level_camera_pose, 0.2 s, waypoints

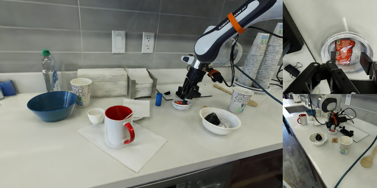R 235 355 699, -20 98 3, -4 2 -100, 44. Camera 395, 3 44 90, 100 -8 0
R559589425480598503496502400044

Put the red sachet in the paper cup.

R558592426480598502498502400044
